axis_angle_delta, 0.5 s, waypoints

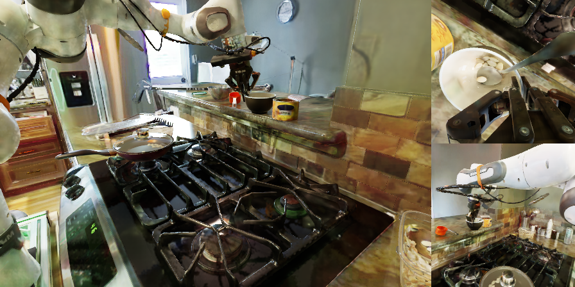R 761 121 225, 24 -6 -97, -49 85 -17, 10. Camera 177 -539 384, 52 77 -36, 83 -56 -2

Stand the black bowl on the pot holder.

position: -0.2 0.1 0.3; rotation: -0.04 0.60 -0.80 0.5; gripper: 0.0
